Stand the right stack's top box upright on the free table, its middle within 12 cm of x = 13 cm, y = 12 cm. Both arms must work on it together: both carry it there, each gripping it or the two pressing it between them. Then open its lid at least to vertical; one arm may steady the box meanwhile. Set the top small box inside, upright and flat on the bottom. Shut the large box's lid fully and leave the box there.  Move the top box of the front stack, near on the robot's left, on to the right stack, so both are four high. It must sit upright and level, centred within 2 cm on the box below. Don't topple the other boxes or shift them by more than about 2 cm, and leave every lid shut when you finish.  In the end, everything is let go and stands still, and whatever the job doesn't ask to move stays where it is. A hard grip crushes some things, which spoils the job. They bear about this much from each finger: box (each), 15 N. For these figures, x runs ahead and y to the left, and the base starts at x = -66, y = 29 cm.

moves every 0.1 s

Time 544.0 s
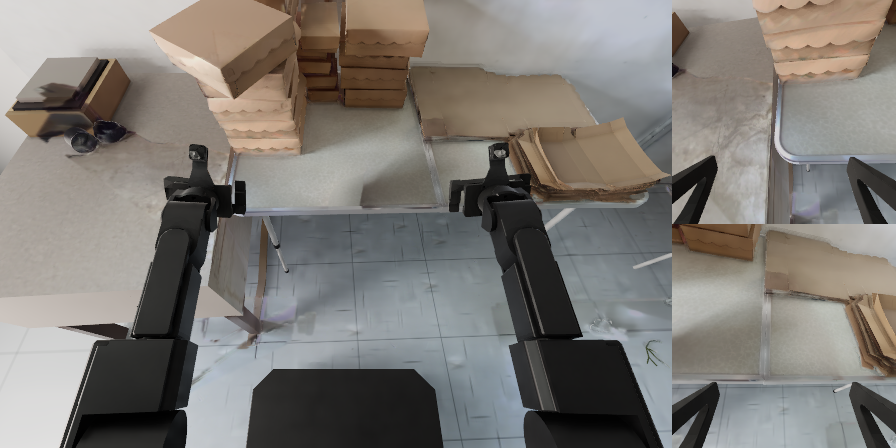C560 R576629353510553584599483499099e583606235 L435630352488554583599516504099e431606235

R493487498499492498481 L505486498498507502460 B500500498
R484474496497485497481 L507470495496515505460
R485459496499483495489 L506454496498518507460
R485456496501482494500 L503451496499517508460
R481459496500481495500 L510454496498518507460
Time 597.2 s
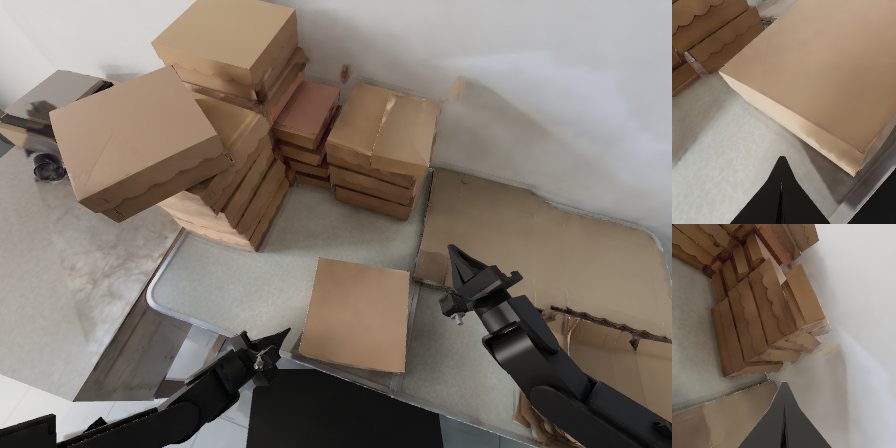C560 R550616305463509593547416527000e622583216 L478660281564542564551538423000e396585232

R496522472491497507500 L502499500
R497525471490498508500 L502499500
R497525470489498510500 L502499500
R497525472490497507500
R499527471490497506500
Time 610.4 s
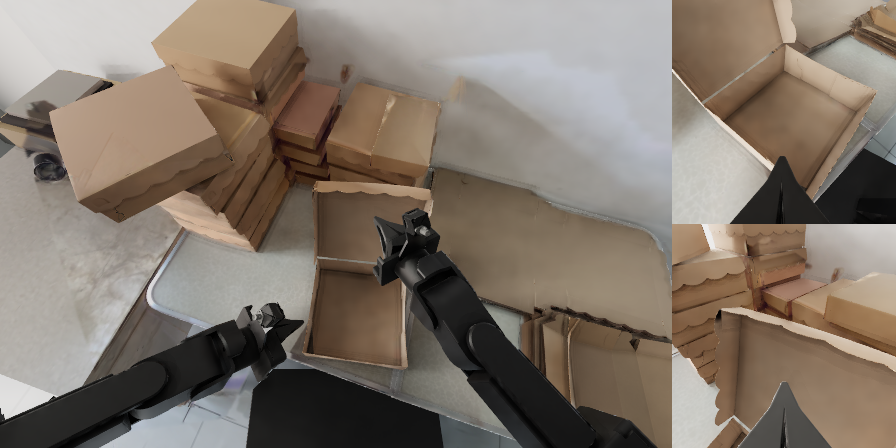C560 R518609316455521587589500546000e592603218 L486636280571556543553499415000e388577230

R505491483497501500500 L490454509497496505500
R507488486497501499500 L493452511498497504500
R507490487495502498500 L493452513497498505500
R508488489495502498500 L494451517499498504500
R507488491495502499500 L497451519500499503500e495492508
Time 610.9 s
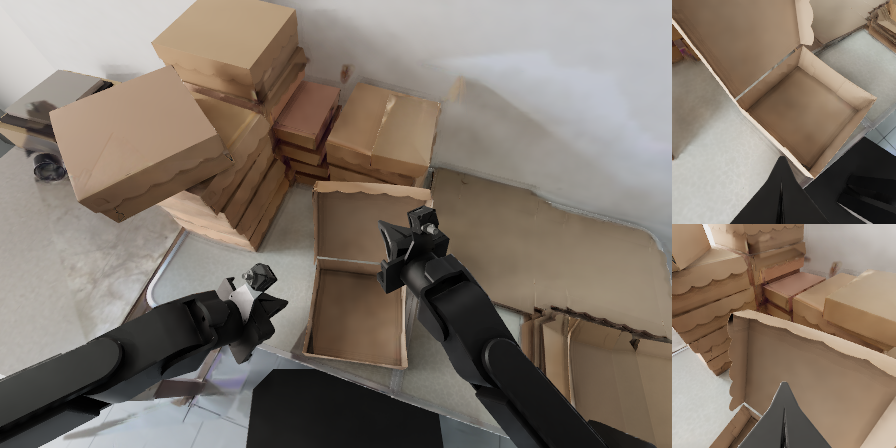C560 R519603311458529586590502544000e592602215 L481620284560570540558497418000e383571234

R507488493495502499500 L500453516498500503500e498496510
R507489495495502499500 L502453518500499502500
R508488497495502499500 L506453519501501501500
R507487498495503499500 L510454516499502500500
R506486498496503500500 L510455518500502500500
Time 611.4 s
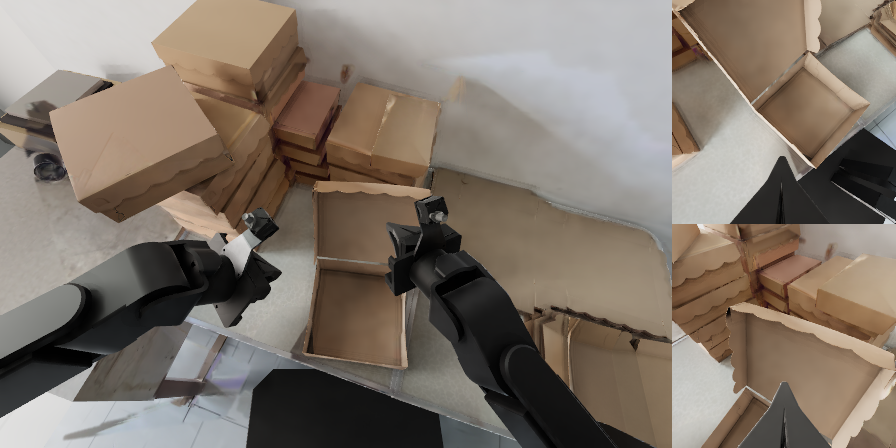C560 R522600308462540583591504540000e592603215 L481604291553578533558495419000e385570242

R504483499497502500500 L511455518500502499500
R506484500496503500500 L510458517500502499500
R505484501497503500500 L510460517501502499500
R503488501 L507471510
R504490501499501500500 L506475508501502499500
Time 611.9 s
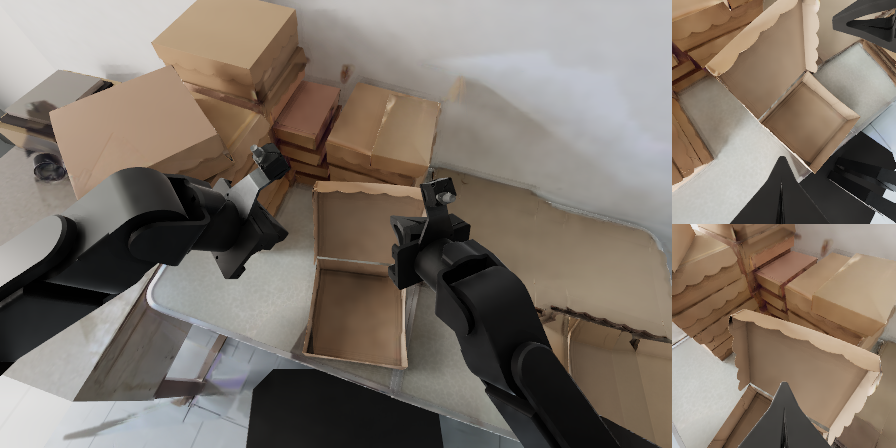C560 R523595308464546581592506538000e589604217 L484591298553580528556492417000e389570255

R505494500498502499500 L504479504
R504491501499502500500 L505476510502501499500
R503493500 L504481506e500488518
R503494501499501501500 L503484505501500499500e498485517
R504495501 L501488501500502501500
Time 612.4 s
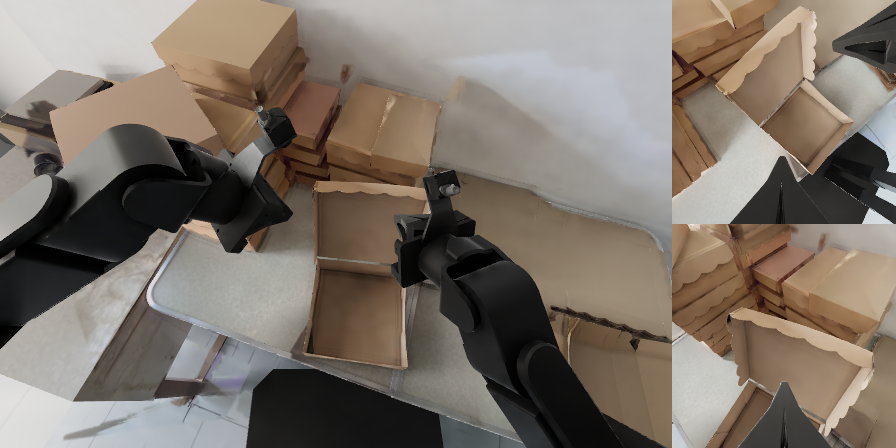C560 R523593308466549580593506536000e588604219 L487583302553580527555491417000e391567263

R503494501499501500500 L500491499
R503495500 L500491500
R503495501 L501490501500501500500e496484512
R503496500 L501491500e495481512
R503498501e496501498 L498493500
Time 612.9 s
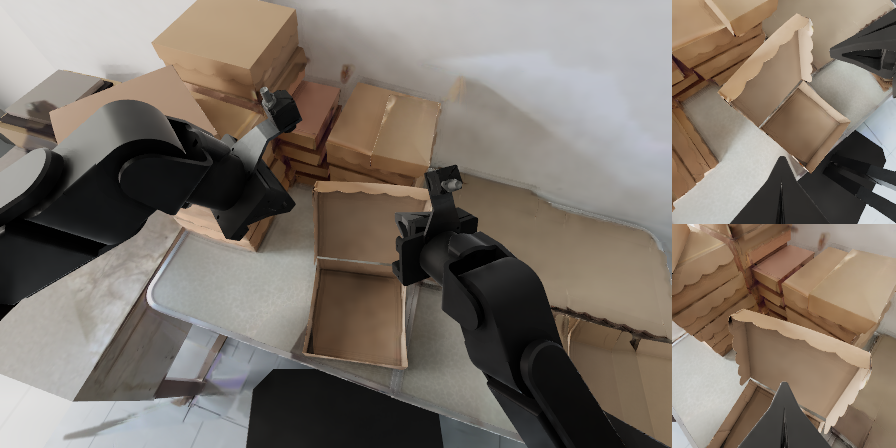C560 R524592307466550580593506536000e587605220 L488580304553581526554491417000e391562268

R503498501e496501498 L497498497
R503499501 L498500495
R503501499 L498499496
R503501499 L498499496
R502500500 L498499496
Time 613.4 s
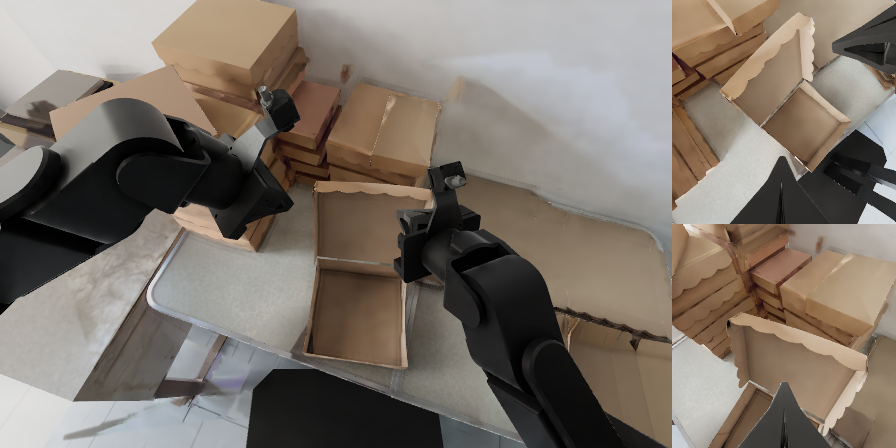C560 R524591308467550580593506535000e586605219 L487580304552581525554491417000e390562268

L499499496
L500499497
L500499498
hold
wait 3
R509500509495502500540 L506501514498498500540
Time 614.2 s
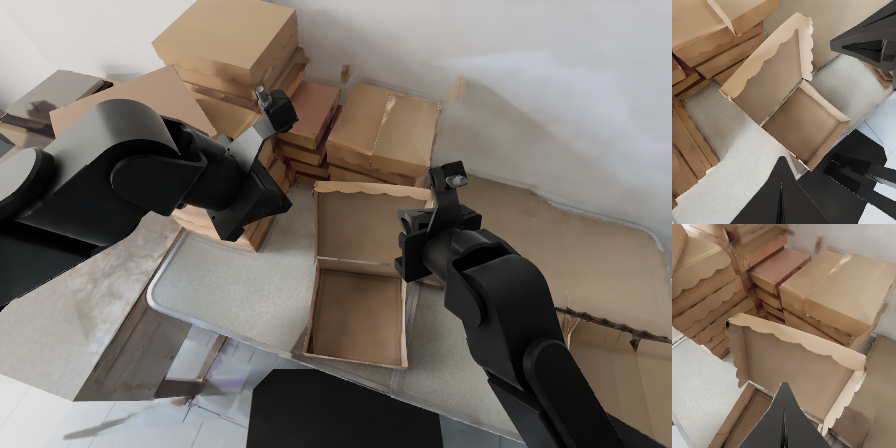C560 R525592308467552579594506534004e587605221 L487580303552581525554491416004e391561269

R517499518491503501540 L512503527497497501540
R520494528492503502540 L518504539497495500540
R522496530492503500540 L519505541497495500540e522493534
R523502528490503500528 L516507539496495501528e519487533
R525504528489503499514 L514505540497495503514
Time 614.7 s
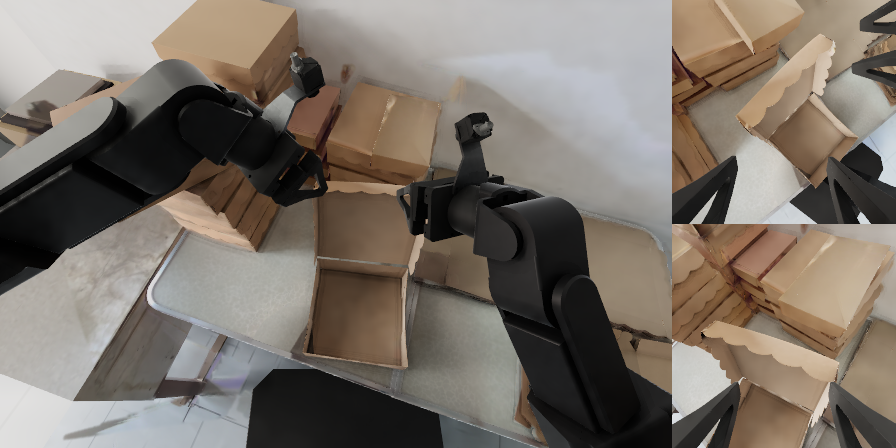C560 R533589318468563571594515529068e589603233 L494581318550583525560488421069e398559280

R526503529489503499500 L517506540496495501500
R525502529490503500500 L519507538495495501500
R526503529489504499500e522482534 L516507540496494501500e523488527
R526504528489504499500e526479535 L516506540497495501500e522485526
R527502530490503498500 L513507541497496503500
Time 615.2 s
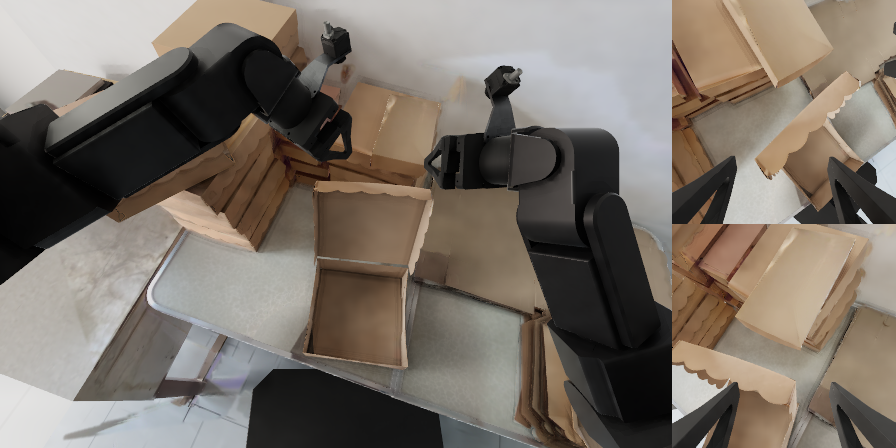C560 R545588330470574561595520522068e597597248 L501583335548585523565484426069e409556292

R523505526488502499500 L514508540497495501500
R523506528489503500500e522475529 L514510539497495501500
R526505531490504500500e528470529 L512510540497496501500e524488520
R528507530490503497500 L512509541497496501500e524486520
R521510529491503499500 L508509543499497503500
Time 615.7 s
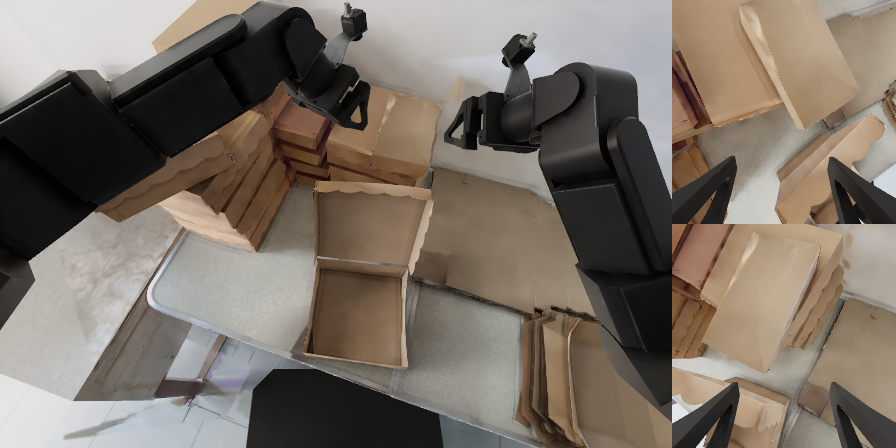C560 R554588342471582550596525515068e605586261 L508586352547586522568481429069e420552300

R519511530492502499500e514476522 L509511541498497502500
R519511528493502499500e518472521 L507513537498497501500
R520508520495503497500 L504509527498497501500
R513510515495502499500 L501508522498497501500
R506511514496501500500e510483511 L503507520
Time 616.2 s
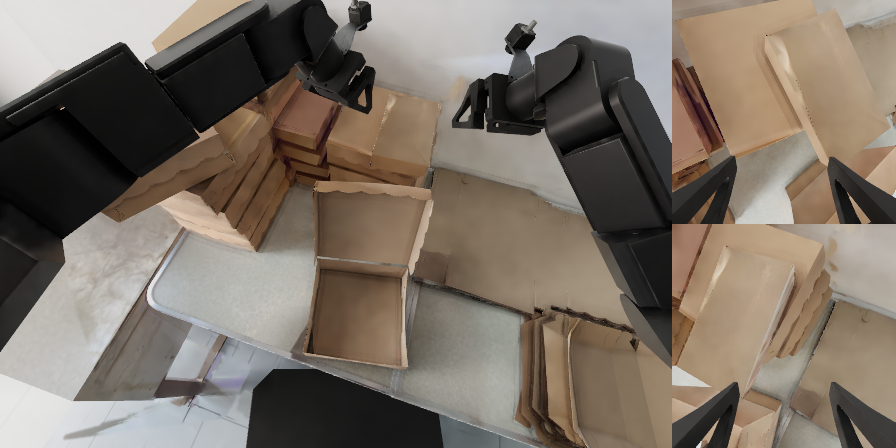C560 R559590352471585545596526512068e610579268 L511589365546586522570480431069e428550305

R507509516497501500500e512479513 L504506520
R512507513498501497500 L504505516
R511509510497502499500 L502504514
R507508508e508486506 L503504511
R505506508e510483508 L503504510
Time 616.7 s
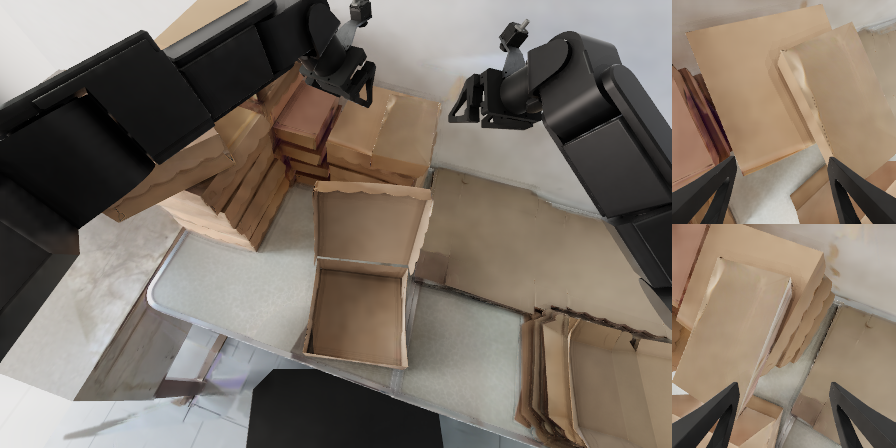C560 R560592357471585544596527512068e612573272 L511591371545586522570480432069e432548307

R510505508499501497500 L504503510
R510507507 L503502510
R507508506497501499500 L503502510
R506505505e505489505 L503501506
R504503504e505490504 L503501503
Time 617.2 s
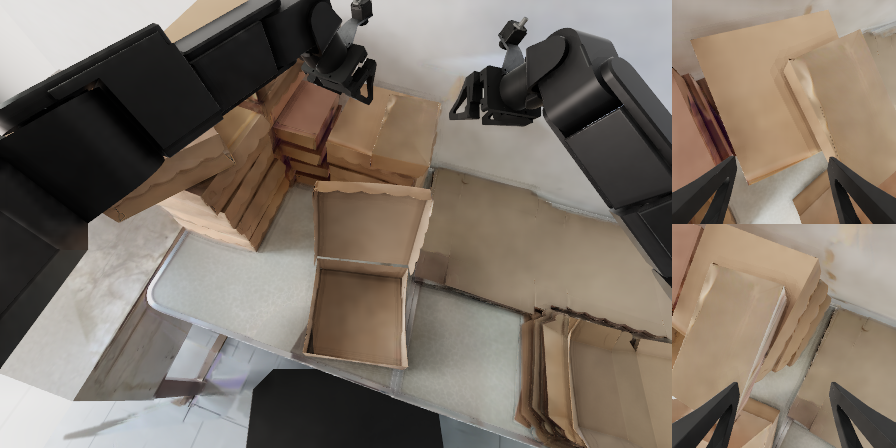C560 R561592359471586543596526512068e614569274 L512592374545586522571480432069e435547308

R507503502 L503500501
R507504501 L503500502
R506505501 L503500502
R505504501 L502500501
R504502501
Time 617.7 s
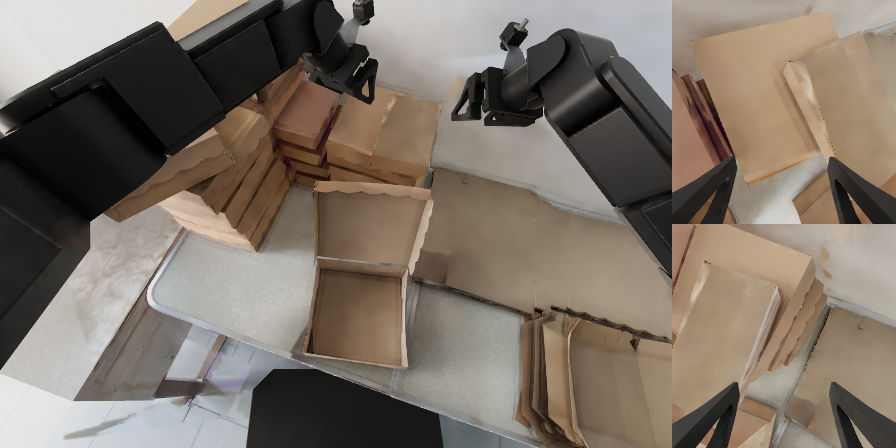C560 R563593359473586542596525511068e615568274 L513592374545587522571480432069e436547308

hold
hold
hold
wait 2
R500515499 L502515500
R499530499 L503530500
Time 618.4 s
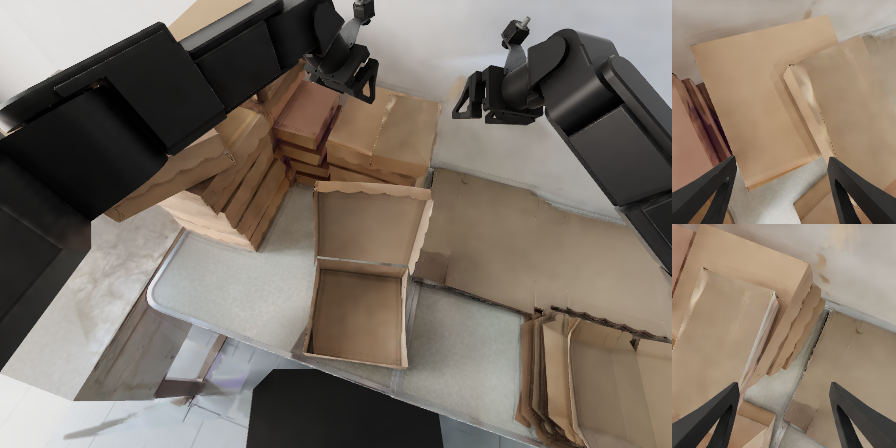C560 R563594361473585545596525511068e615568274 L513593376546586523570481431069e437547308

R499529496 L501530497
R497538492496500501500 L499537495
R496539495 L499541496499501501500
R496533495 L500535496
R493526494497500501500 L499528494497499502500
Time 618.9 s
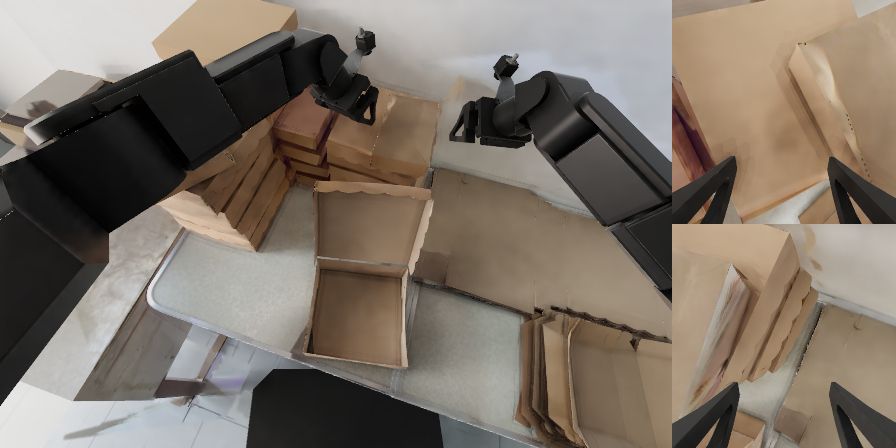C560 R566607361475586544597524509068e614572271 L515606375546586522570481431069e441551308

R490516497 L498519497
R488513496 L501514497
R488512495 L502512495
R485508497 L506509493
R483506498 L507507493
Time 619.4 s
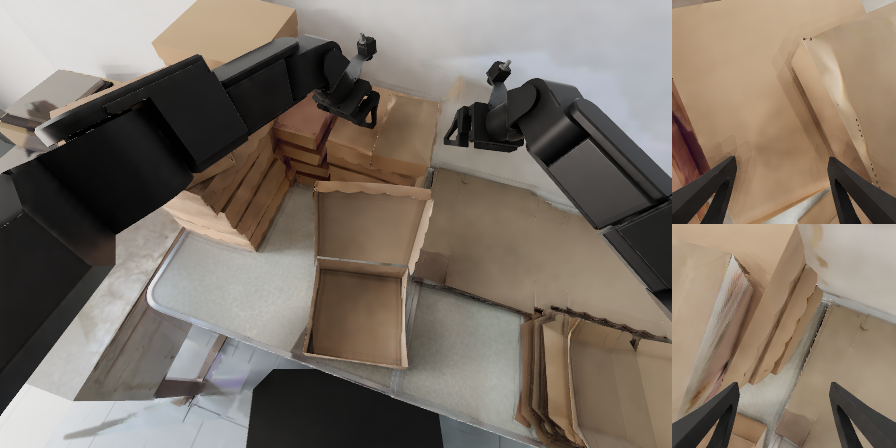C560 R564609361473586544596525510068e613573271 L516608376545586523571481432069e442552308

R483505499 L509508492
R484503500 L509508492
R486503500 L508508491
R486504500 L508508492
R486503501 L508507492
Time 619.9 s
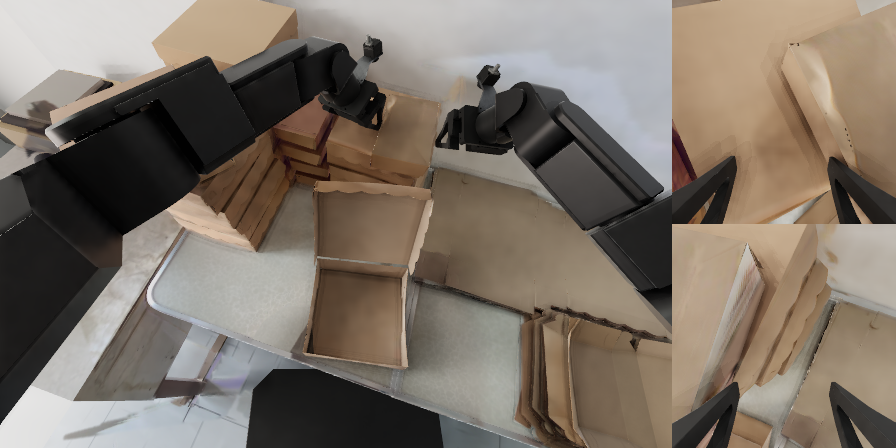C560 R560611361473586543596525509068e611574272 L518608375545586523571481432069e444552308

R486502502 L509506491
R486500502 L509506491
R486500502 L509506491
R486500501 L509506491
R487500501 L509506491
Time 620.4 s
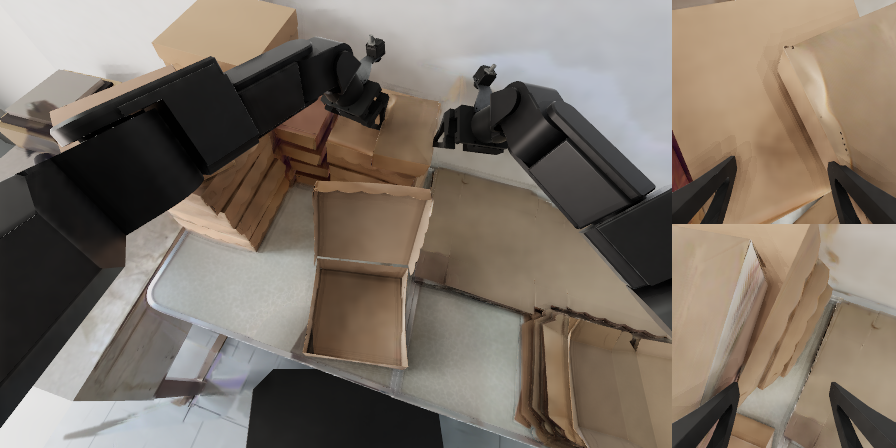C560 R560611361474586543597525508068e610574273 L519608375544587524572481433069e445552308

R487500500 L509506491e503510496
R487500500 L508506491e503510496
R487495500 L509502490498502498500
R487491499 L508498490499502498500
R487483499 L508489490
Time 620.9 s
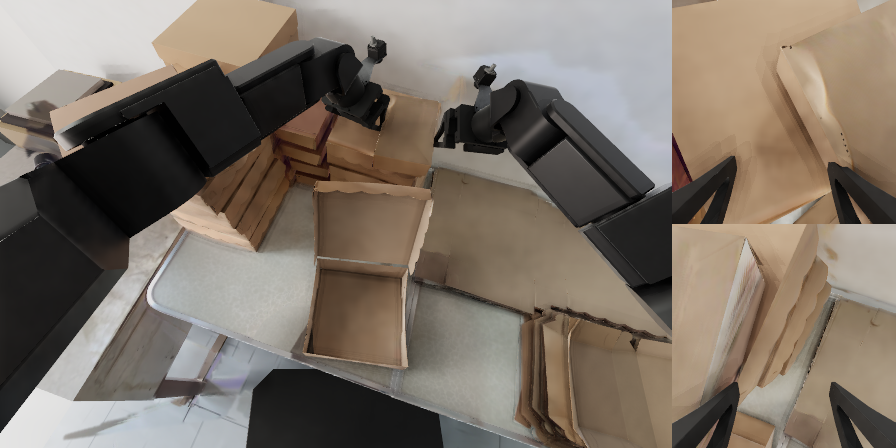C560 R560611361475588541597525506068e610574274 L519608374542587523572483433069e445553308

R487476499 L508480491500502498500
R486467500503497501500 L508472494501502497500
R487464499503497501500 L509467495501503497500
R489464499504497501500 L510464495502503497500
R489464498504497501500 L511460497503503497500
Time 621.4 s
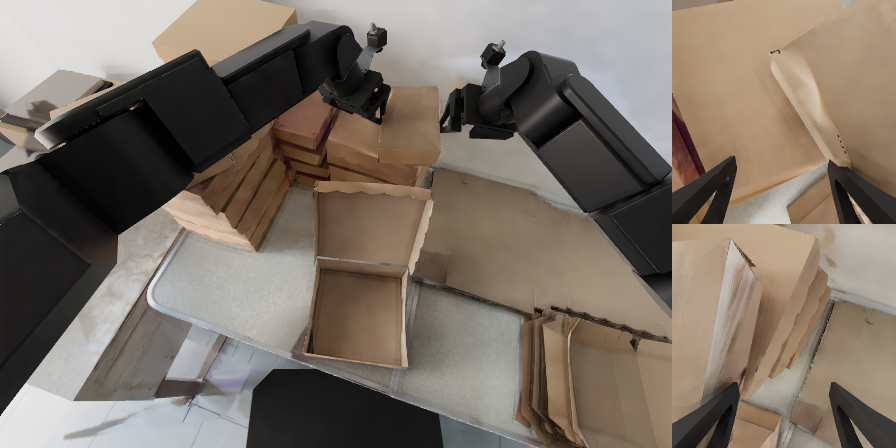C560 R559601361475588540597525505068e610571276 L518601372542589521573481434069e442552308

R489474498504497501500e504490506 L511471497503503497500
R489484499504497501500e503493504 L511481498503503498500
R489493497502496501500 L510490496502503498500
R487495496501496501500 L509491496501503498500
R488495496501497501500 L509492496501502498500
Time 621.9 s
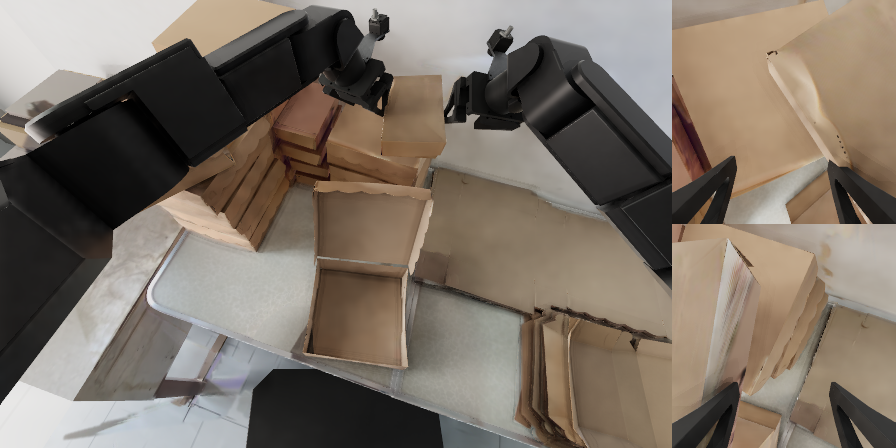C560 R559597361476587542597524505068e612568277 L518597372542588521572482433069e441550308

R488495497501497501500 L509491497501502498500
R488495497502496501500 L509492497502502498500
R488494497502496501500 L509492497502502498500
R482494486501496502500 L504490486502502498500
R477493476501496502500 L498490474502502498500
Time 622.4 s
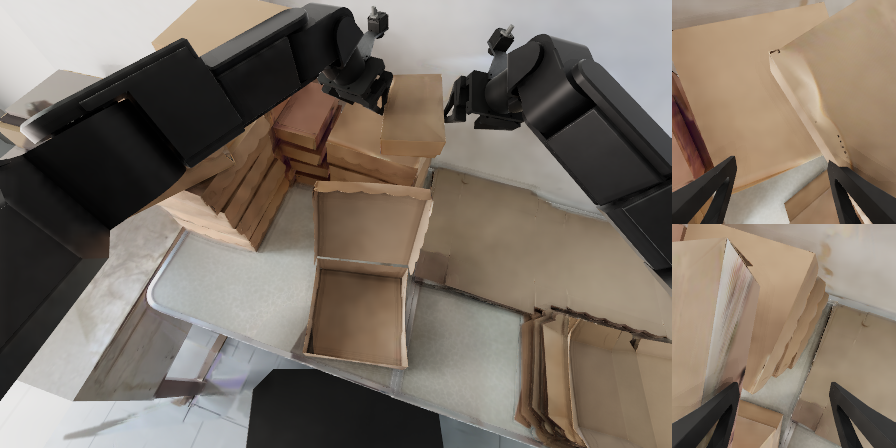C560 R558595360476587543597525505068e612568277 L517595370542588523573482434069e439551307

R472493466502494501500 L493490464502502498500
R470496461502493500500 L493495458501502498500
R472496464502493501500e506499494 L496493462502503498500
R472493466503494501500e507496497 L496490463503503498500
R474493462502493501500 L496488462502502497500
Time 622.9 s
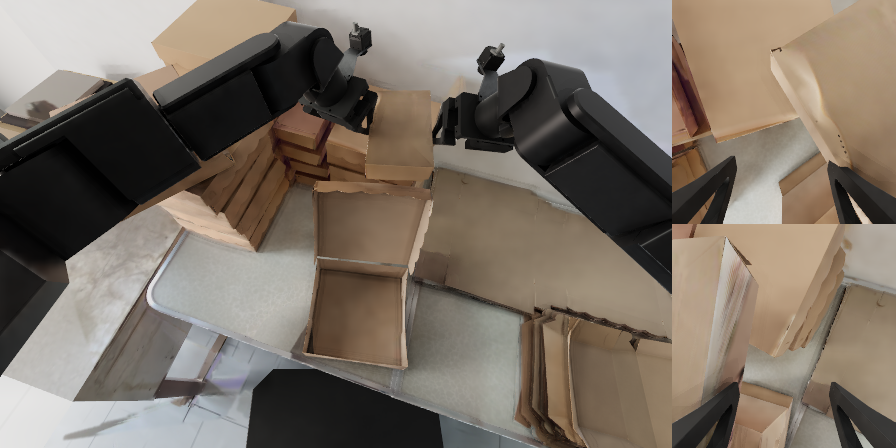C560 R551595346475587542597524507068e614569274 L509595356541588524575482437069e425556301

R472491466502493501500 L496489464502503497500
R472492465502493502500 L495490463502503497500
R471495462502493502500 L494492460502502498500
R472496462501493502500e501497502 L496492461502502498500
R474495461501493502500e502493504 L497491461503503498500
